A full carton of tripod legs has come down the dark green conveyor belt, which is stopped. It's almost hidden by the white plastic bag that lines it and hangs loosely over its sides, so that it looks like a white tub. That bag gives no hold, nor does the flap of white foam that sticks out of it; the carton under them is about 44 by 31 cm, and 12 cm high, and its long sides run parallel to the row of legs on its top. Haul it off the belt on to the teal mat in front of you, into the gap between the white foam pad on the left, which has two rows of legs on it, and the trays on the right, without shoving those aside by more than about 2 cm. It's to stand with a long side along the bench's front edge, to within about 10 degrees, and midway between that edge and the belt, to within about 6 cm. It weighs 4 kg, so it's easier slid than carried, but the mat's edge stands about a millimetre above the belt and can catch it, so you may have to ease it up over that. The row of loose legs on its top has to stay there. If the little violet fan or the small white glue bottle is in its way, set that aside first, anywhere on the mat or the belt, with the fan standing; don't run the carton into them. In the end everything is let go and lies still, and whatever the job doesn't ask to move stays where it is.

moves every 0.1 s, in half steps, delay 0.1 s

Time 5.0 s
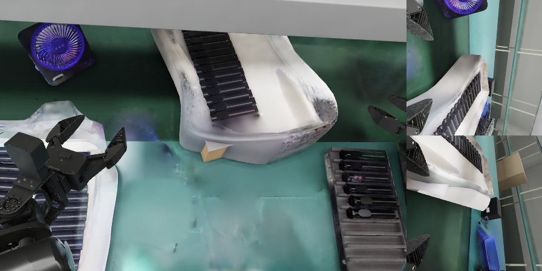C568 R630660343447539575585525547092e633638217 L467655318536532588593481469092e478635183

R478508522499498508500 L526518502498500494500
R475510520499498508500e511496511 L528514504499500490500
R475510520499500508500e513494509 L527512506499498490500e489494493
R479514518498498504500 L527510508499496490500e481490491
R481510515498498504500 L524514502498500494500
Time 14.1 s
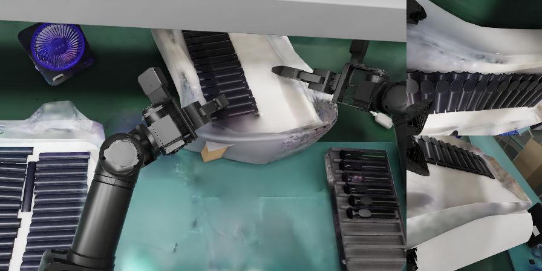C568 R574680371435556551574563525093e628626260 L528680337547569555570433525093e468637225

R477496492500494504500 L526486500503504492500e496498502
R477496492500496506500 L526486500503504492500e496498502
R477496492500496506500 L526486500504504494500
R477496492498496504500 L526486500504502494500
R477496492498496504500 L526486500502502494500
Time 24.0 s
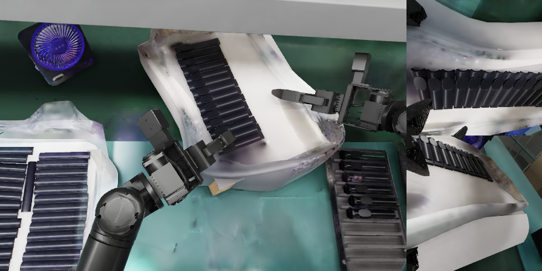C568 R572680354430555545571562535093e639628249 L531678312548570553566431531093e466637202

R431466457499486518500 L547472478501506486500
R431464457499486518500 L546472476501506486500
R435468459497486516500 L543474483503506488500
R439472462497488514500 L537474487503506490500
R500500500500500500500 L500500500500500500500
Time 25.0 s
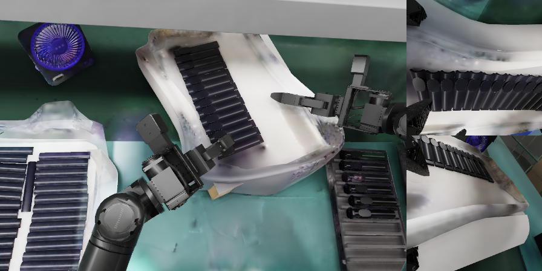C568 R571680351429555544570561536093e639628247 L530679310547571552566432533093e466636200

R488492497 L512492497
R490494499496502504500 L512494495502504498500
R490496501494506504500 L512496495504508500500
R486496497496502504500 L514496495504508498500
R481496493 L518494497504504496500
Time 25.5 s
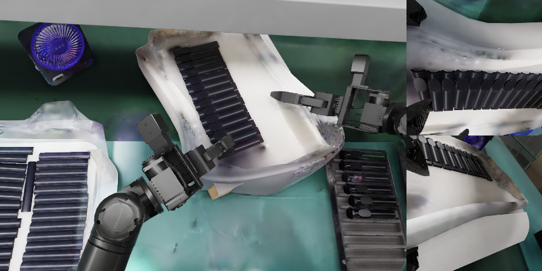C568 R571679352430556545571562533093e639629247 L530679309548571552567432531093e465636201

R473494490498496506500 L522488498504504494500
R465492487499496508500 L528484500503504492500
R461488485499494508500 L532482498503504492500
R455486483499494508500 L534480497503504490500
R450484482499492510500 L538478497503504490500
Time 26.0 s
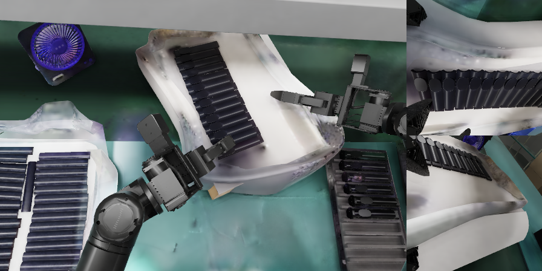C568 R571679352431556545571562532093e638629247 L531679309548571552567432530093e465636200

R444480480499490512500 L542476497503506488500
R440476478499490514500 L546474497505506488500
R434474477499488514500 L548472496505508488500
R434474473499488516500 L548472492505508486500
R434474471499488516500 L547472490503506486500
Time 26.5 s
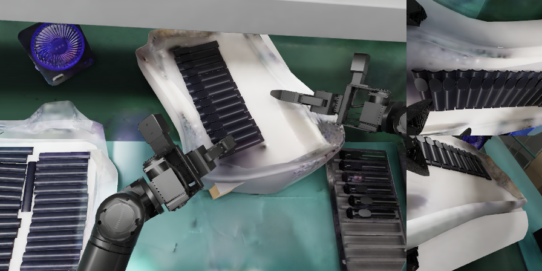C568 R571679353431556545571562532093e638629248 L531679310548570553567432530093e466636200

R431472467497488516500 L549472486503506486500
R431472463497486514500 L549472482501506486500
R429472459497486514500 L551472478501508486500
R428472455497484516500 L550472476501508486500
R430472453497484516500 L550472474501508488500
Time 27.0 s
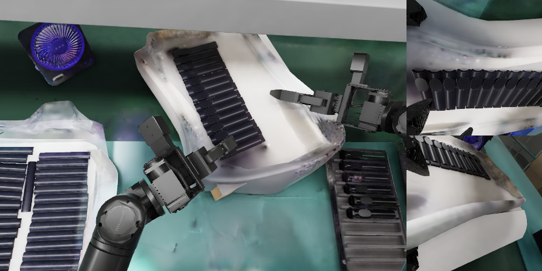C568 R570679353430555545571562534093e638629248 L532679308548570552566431531093e466636199

R430472451497486514500 L548470474501506488500
R432472449497486512500 L546472476501506486500
R432472449497486512500 L545472481501506486500
R434472449495484514500 L543472483503506488500
R434472447495484514500 L543472481503506488500
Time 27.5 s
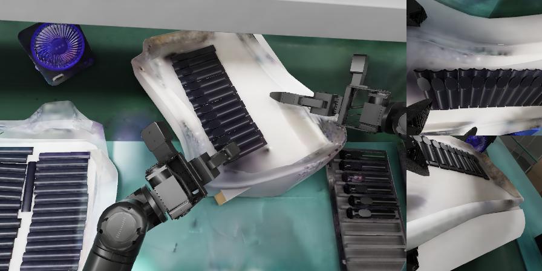C568 R570679351429555544570562535093e639628248 L534679304550571550565431532093e466636197

R434472447495484514500 L541472481501504488500
R434472447495486514500 L539472483501504488500
R434472447495484514500 L539472483501504488500
R434472447495484514500 L539472483503504488500
R434472445497484514500e487512487 L539470483503504488500
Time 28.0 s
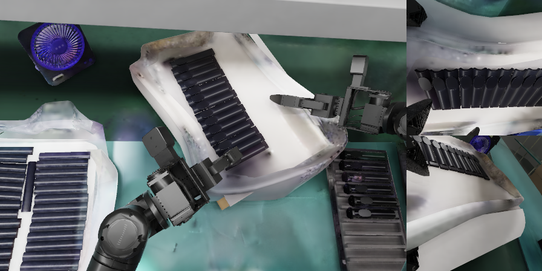C568 R569679349428555541569562537093e640628247 L535678301550571549565431534093e467635194

R436472447497486514500 L537470485503504488500
R500500500500500500500 L500500500500500500500
R500500500 L500500500
R496498506 L501498510
R496498504 L501498510
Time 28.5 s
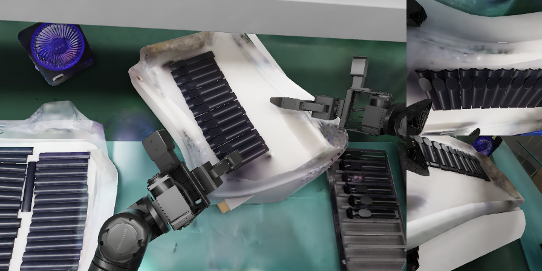C568 R569679348427555540568562538093e640628247 L535679299550572548565432534093e467635193

R496500502 L499496508
L496496506
L495496516
L495496516
L495496516
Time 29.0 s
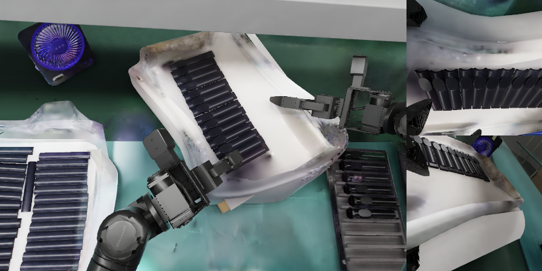C568 R569679348427555540568563539093e640628247 L535679299550572547565432534093e466635194

L495496516e500502506
L495496516
L493498519e501502508
L495498516
L493498519
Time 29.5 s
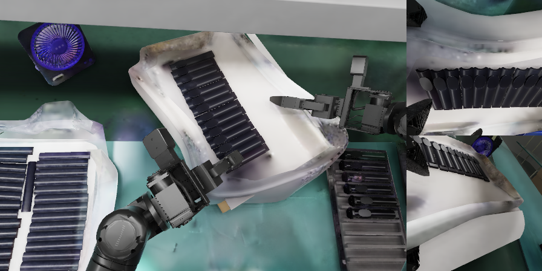C568 R569679348427555540568563539093e640628247 L535678299551572547565432534093e467635194

L495498516
L494500521e499502508
L493500517
L490502525e499502510
L491500519
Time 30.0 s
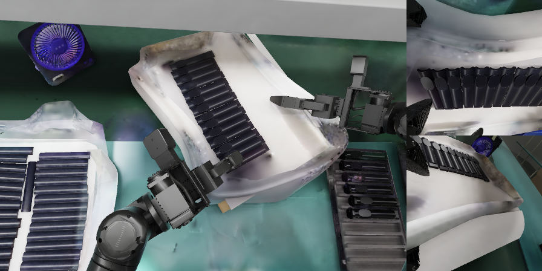C568 R569678348427555540568562539093e640628247 L535678299551572547565432533093e467635194

L493500517e497500508
L493500517
L493500519e495500508
L493500519e493500509
L493502517
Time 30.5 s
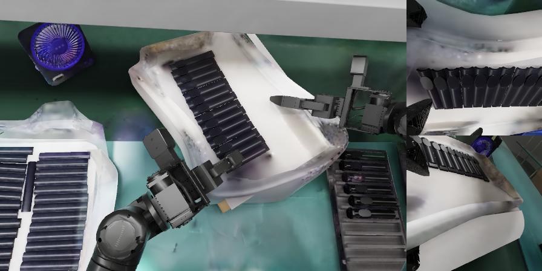C568 R569678348427555540568562539093e640628248 L535678299551572547565432534093e467635194

R498502498 L495498512
R498502498 L495500512
R498502498 L495498512
R498508494498492500500 L495502514494492494500
R499512492496482498500 L493504517487488491500
R495512490496486498500 L497500514493492492500
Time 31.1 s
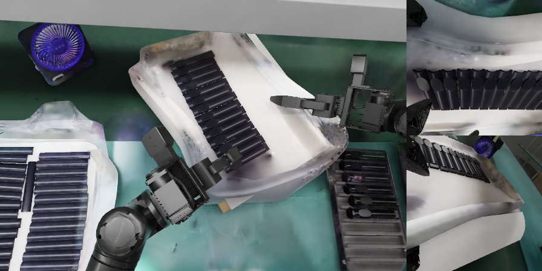C568 R569678348425554537566563541093e640627249 L535679300551573546563432538093e467636195

R493510488496494498500 L503496512
R500500500500500500500 L500500500500500500500
L500500500500500500500
L492506499
L492506499
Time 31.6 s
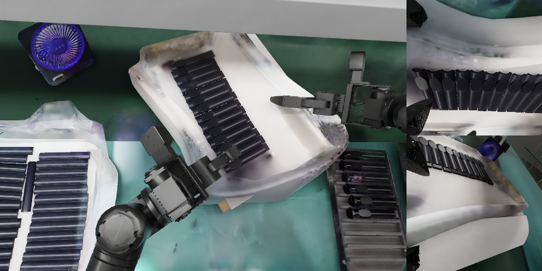C568 R569679348424555534565563543093e641625252 L535678300551573546562432539093e468636195

L494504498
L494506498
L494506498
R500504498 L492506499
R500506498 L492508499
R496508496 L496506500
R491508493498498500500 L502504502
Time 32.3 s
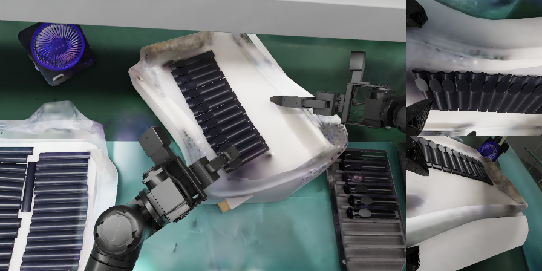C568 R569679348424555534565563544093e641625252 L534679300552572546561431539093e467636195

R483506489498496502500 L508498503502500498500
R477504484496496504500 L510490505502500496500
R473500484496496504500 L510488505504500496500
R469496482498494506500 L515484507504502494500
R463492483499494508500 L519480509504502494500
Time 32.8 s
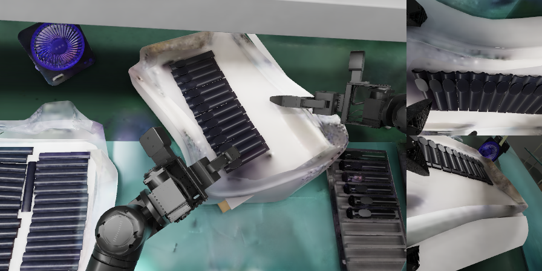C568 R568679349424555534565563544093e641625252 L535679300552572546561431539093e468636195

R458488481499494510500 L521478508505502492500
R452484481499492510500 L525474510505502492500
R448480480497492512500 L527470512507502489500
R448478476497490512500 L529470508507502489500
R450478474497490512500 L529470506505502490500
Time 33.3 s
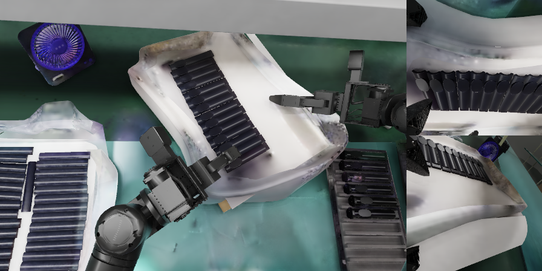C568 R568679349424555534565562544093e640625252 L535679300552572546561431539093e468636195

R448478470497490512500 L528468502505502490500
R447478466497490512500 L530468498505502490500
R447478462497488512500 L532468494505502490500
R447476462497488512500 L534468493503502490500
R449476460497488514500 L534468493503502488500e496498496
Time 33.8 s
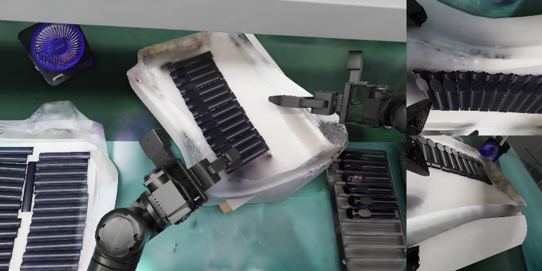C568 R567679349424555534564562545093e640625252 L535679299552572546561431539093e468635194

R451476460497488514500 L536466493505502488500e494496496
R451476458497488512500 L535466491505504488500
R451476458497488512500 L537466491505504488500
R451476460495488512500 L535466491505504488500
R453476457495488512500 L535466491505504488500
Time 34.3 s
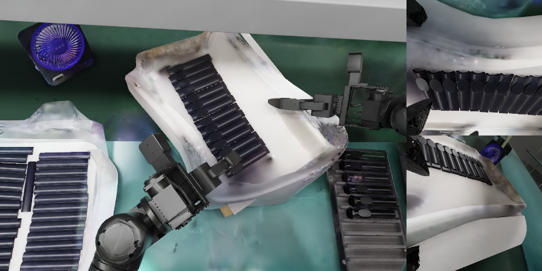C568 R567679347423555533564562546093e641626251 L535679297552572545560431541093e467634192

R453476457495488512500 L536466493505504488500
R453476457495488512500 L534466495505502488500
R453474457495488512500 L534466495505502488500
R453474457497488514500 L534466493505502488500
R453476459497488514500 L534464495505502490500
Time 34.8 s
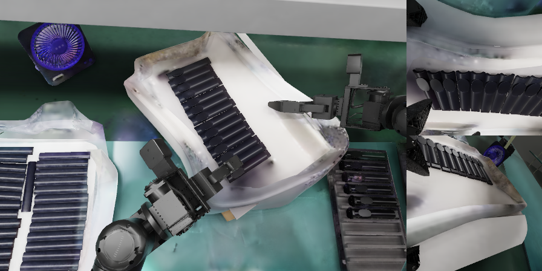C568 R567679344423555531563562547093e642625251 L536679294553572545559431542093e467634190

R500500500500500500500 L500500500500500500500
R500500500500500500500 L500500500
R497500508 L504496502
R497500508 L504496502
R498500504e496500504 L502498502
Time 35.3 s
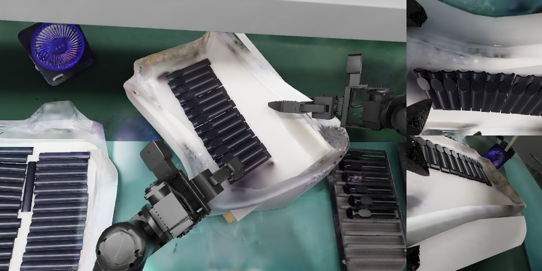C568 R566678345421554530561563548093e642625251 L536679293553572544559431542093e467634189

L502498502
L504496502
R504506504 L498498498
R509510507 L494502494
R501514514 L496504494
R496516520 L496506494
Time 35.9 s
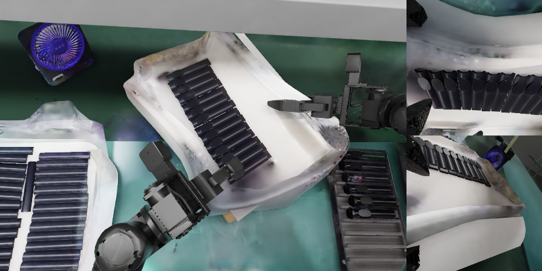C568 R566679346421553530561563548093e641625252 L536678293553572545558430542093e466633188

R492512525 L498504494
R492508525 L500504494
R492506525 L500502494
R492504525 L502502494
R492504525 L502502494
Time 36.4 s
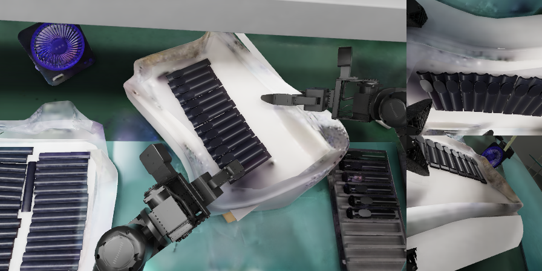C568 R562680350421553530561563548093e637624257 L536679292553572545558431542093e466633187

R490504525 L502502496
R489504511 L508498501498498498500
R488502497498500498500 L513496507
R483500487498498500500 L515492509502500498500
R475498484496496504500 L515488509504500496500
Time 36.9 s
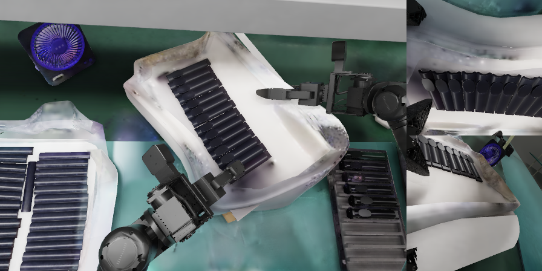C568 R559680354422555530562562548093e634623260 L538679291553573544558431543093e468633187

R473496482496494506500 L517484509504500494500
R470496480496494506500 L519482511503500492500
R468494476496494506500 L521480510503500492500
R464492475497492508500 L521478510505502492500
R500500500500500500500 L500500500500500500500
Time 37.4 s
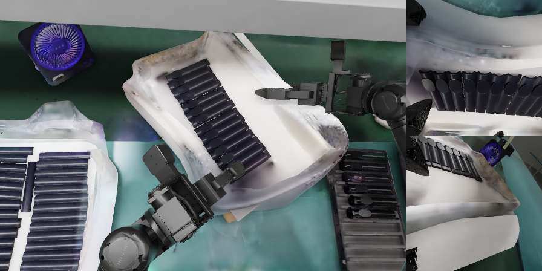C568 R559680354422555530562562548093e633623260 L538679291553573544559431543093e468633187

R500500500 L500500500
R506502502 L494504498
R506502502 L496506498
R504502500 L496506498
R504504500 L496504498
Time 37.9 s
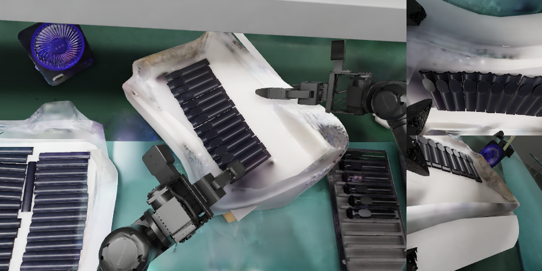C568 R559680354421554530561563548093e633623261 L538679291553572544558431543093e468633187

R504502502 L496504498
R504502502 L496504498
R504504500 L496504500
R504504500 L496502500
R504502500
R504502500
R504502500
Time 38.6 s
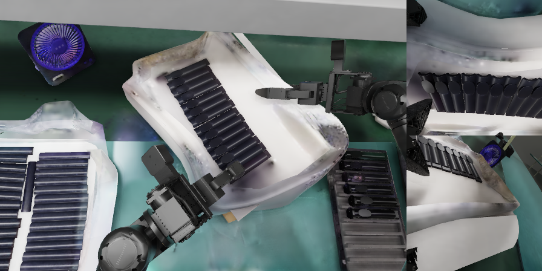C568 R559680354421554530561562548093e633623261 L537680291553573544559431543093e467633187

R504502500
R502502500 L500500500
R500504498 L500502498
R496504496 L502500500
R491504493498498500500 L504498504502502498500
R483502489498496502500 L510492505502502496500
R477500484498494504500 L512488505502500496500
R473498482496494504500 L512488505
R471498482496494506500 L514486505504500496500
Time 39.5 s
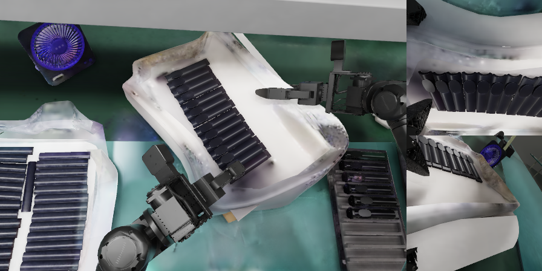C568 R559680354421554530561562549093e633623261 L538680291553572544558431543093e467633187

R466496480496494506500 L516484505504502494500
R464496477496494506500 L519482507503502492500
R460494475496492506500 L521480506503502492500
R458494473497492508500 L523478506505502492500
R458494471495492508500 L522478504503502492500
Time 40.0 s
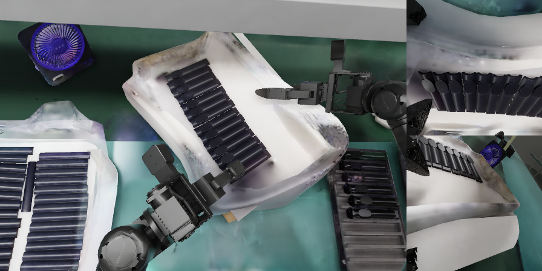C568 R559680354421554530561562549093e633623261 L538680291554572544558431543093e468633187

R458494469495490508500 L524478502503502492500
R457494467495490508500 L526478500503500492500
R455494463495490508500 L528478496503500490500
R455494459495488508500 L529476492501502490500
R455494457495488508500 L529476490501502490500
R457494455495488508500 L527478492501502490500
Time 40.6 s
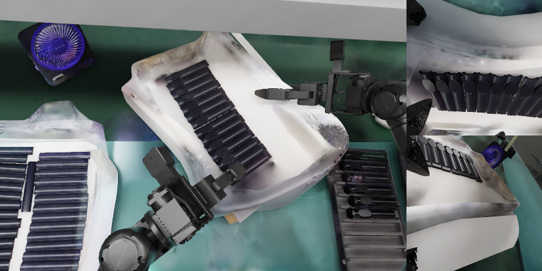C568 R558680353421554529561562549093e633623261 L539679290554572543557431544093e468633186

R459494455493488509500 L527478492501502490500
R500500500500500500500 L500500500500500500500
R500500500 L500500500
R496500506 L499498510
R496500506 L499498510
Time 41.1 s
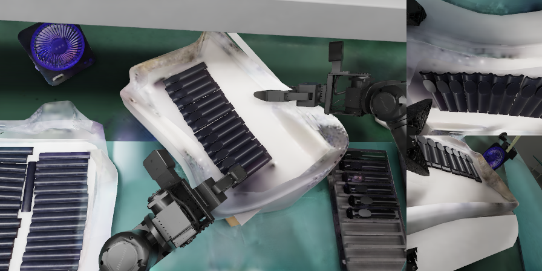C568 R557680352421554528560562550093e634623261 L539679288554572543557431544093e468633185

R496500504e496496506 L501498508e498502506
L500498506
L500498506
L502498506
L502496506
L500498504
R498500500 L500498504
R492500497500498500500 L502496506
R489500493498496502500 L505494508502498496500
R481498487 L509488509
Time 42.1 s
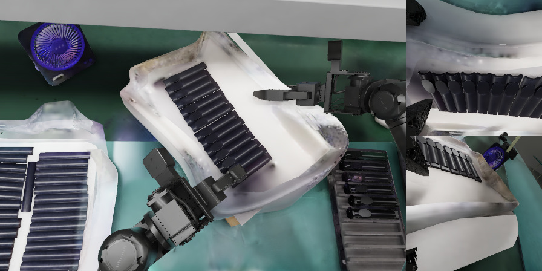C568 R557680353421554527560562550093e633623261 L539680289554573542558431544093e468633186

R475496484498496504500 L515484511504500494500
R471494482498494506500 L517482511504500494500
R466492480497492508500 L517480511504500494500
R464490477497492508500 L519478511505500492500
R460490475497492508500 L521476510505500492500
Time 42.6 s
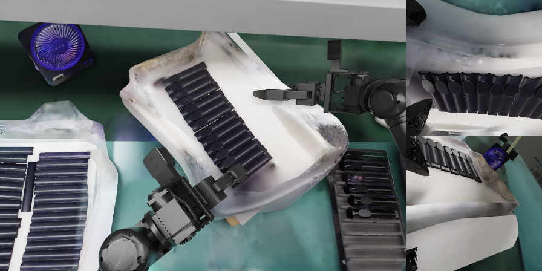C568 R557680353420554527560562551093e633622262 L539680289554573542558431545093e468633186

R458490473497492508500 L523476508505500492500
R460490469497490508500 L523476506505500492500
R457490467495490508500 L522476504505498492500
R457490463495490508500 L524476500503498492500
R457490459495488508500 L526476496503498492500e499496492
R455490457495488508500 L526476494503500492500e497496492
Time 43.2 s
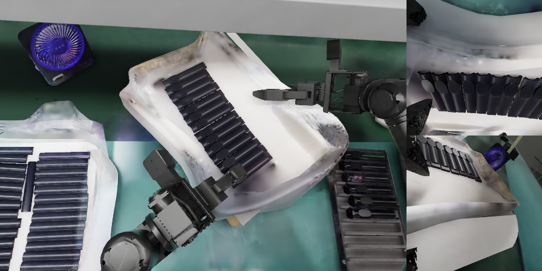C568 R556680353421554527560562551093e633622262 L539680288554573543556431546093e469633185

R457490457495488508500 L526476494505500492500
R459490457493488509500 L524476496505500492500
R461490457493488509500 L522476496505498492500
R461490455493488509500 L522476496503498492500
R461490455495488510500 L522476496504498494500
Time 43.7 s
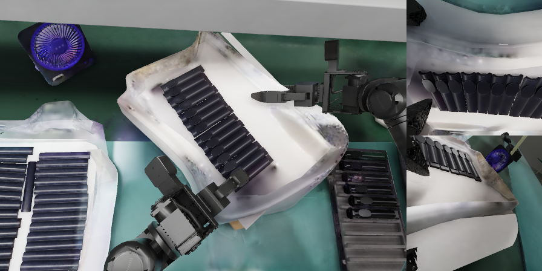C568 R555680351420555525559562552093e633622262 L540679286553572544555431547093e469631182

R463490455495488510500 L522476498504498494500
R463490455493488509500 L522476498503498492500e497496492
R463490455493488509500 L520476499505498492500e495494492
R462490453493488509500 L522476496506500494500
R460490453493488509500 L522476496506498494500
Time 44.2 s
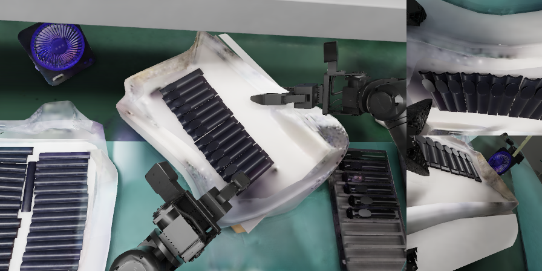C568 R555680349420555523558562554093e634623261 L541679284552572545554431548093e469630179

R460490453493488509500 L522476496506498494500
R462490453493488509500 L522476496503498492500
R462490453493488511500 L522476498503498492500
R462490453493488511500 L520478499504498494500
R462490453493488509500 L522478496504498494500e495494492
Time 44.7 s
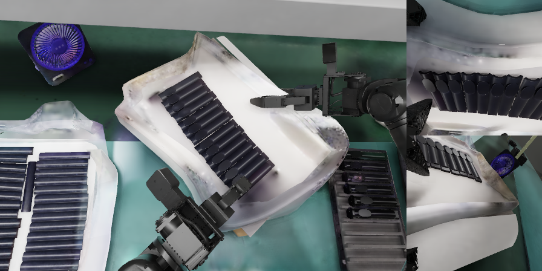C568 R554680347419555521556562555093e634623261 L541679282551573546553431550093e470629176

R462490453493488509500 L522476496503498492500e493494492
R462490451493488509500 L522476494505500492500
R462490453493488509500 L522478496506500494500
R462490453491488509500 L520478497506498494500
R462490453491488509500 L520478497504498494500
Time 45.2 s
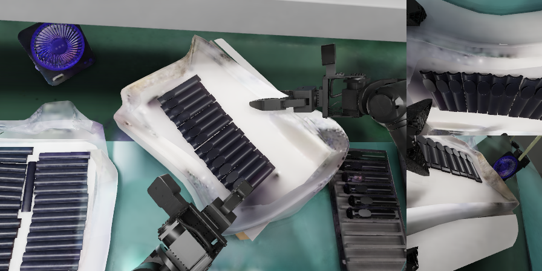C568 R553680345419556519556561556093e635623261 L542679279550573547552431551093e470627174

R462490451493488511500 L522478496504498494500
R464490451493488511500 L520478497504498494500
R465490455493488509500 L518478501503500492500e494496498
R465492455491488509500 L520478501503500492500e494496498
R465492455491488509500 L518478501506500494500
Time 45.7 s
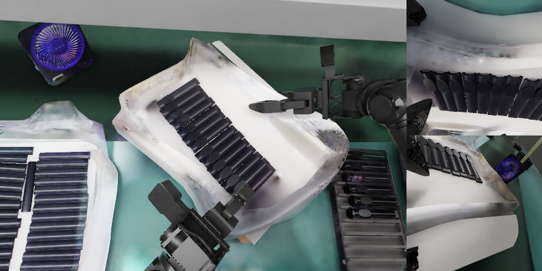C568 R553679343419555517554562557093e635623260 L542679277549573548550431552093e470626171

R465492455493490509500 L520478501506500494500
R465492455493490509500 L520480501504500494500
R467492456493490509500 L518478503504500494500
R469492458493490509500 L516480503504500494500
R473494460493492509500 L514482503504500494500
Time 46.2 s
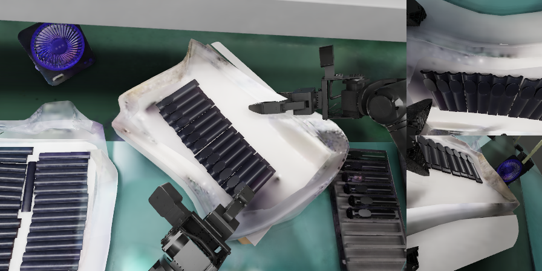C568 R552679342419556517554561558093e635623260 L542679276549573548550431553093e470625170

R475496464492492507500 L512484503504498496500
R477498466492492507500 L510486503
R480500467492494505500 L508486503e492498503
R482500469492494505500 L506488506e490500505
R484500469492494505500 L506490506
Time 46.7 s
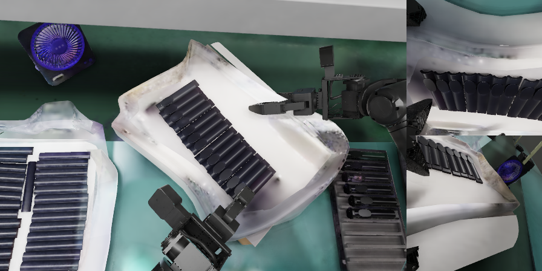C568 R552679342419556516554561558093e636623260 L542679276548572549549431553093e470624170

R484500469492494505500 L506490506
R484500469492494505500 L506490506
R484500469492494505500 L506490506
R484500469492494505500 L506490506
R484500469492494505500 L506490506
R484500469492494505500 L506490506
R484500469492494505500 L506490506
R484500469492494505500 L506490506
R484500469492494505500 L506490506
R484500469492494505500 L506490506
R484500469492494505500 L506490506
R484500469492494505500 L506490506
R484500469492494505500 L506490506
R492500479494496504500 L498488502
R501500486496496502500 L490488501502500498500
R510500493 L482490499
R516500501498498500500 L480496496
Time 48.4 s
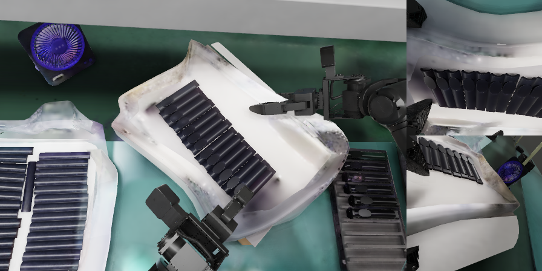C568 R553679341418555515552562558093e636622260 L541677276549571550548430552093e468623170

R523502510502502498500 L477498494
R523504512 L486498495
R527502508 L482496501
R528500502500504498500 L478492506
R532498500498506498500 L473494508
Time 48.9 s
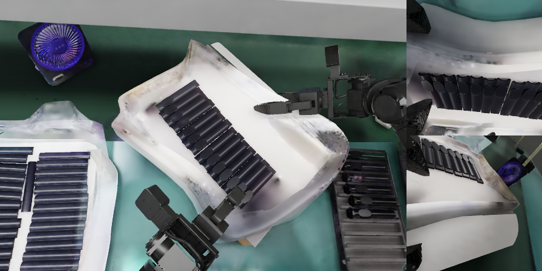C568 R556679342418555515552562558093e638621260 L536676276549571550548430552093e464621169

R530498496498506498500 L473494508500502502500
R532498498 L473494508
R524498498 L479494508
R524498496498506498500 L481494509502504502500
R524496494498510498500 L479494512504506500500
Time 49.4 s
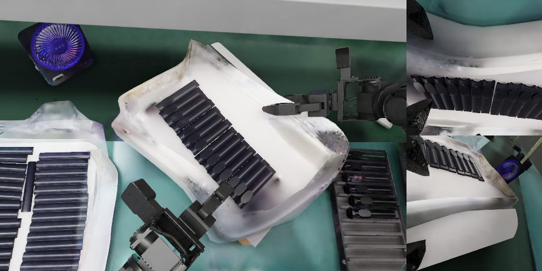C568 R561677340418555517554563556093e641621257 L530675278550572549549430552093e459619171

R530496494498510498500 L471494516506506502500
R529496492498508498500 L471498514504506502500
R529496492498510498500 L471496516504506502500
R522498494498508498500 L477498512
R522498494496508498500 L479498514504504500500
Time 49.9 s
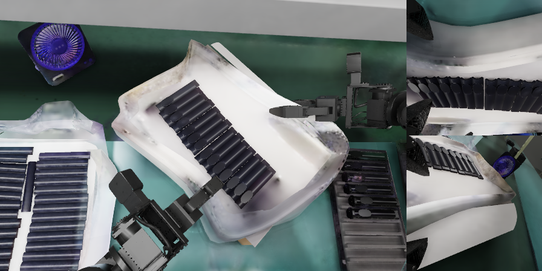C568 R565676338420556521558564550093e644623252 L524674281552570549552429547093e452617175

R526496494496510498500 L479496514504508500500
R527494492498510498500 L471498518504508502500
R527496490498510498500 L473496518506508502500
R527496490496512498500e500514472 L471498518506506502500
R522498494498508498500e499510482 L481498511
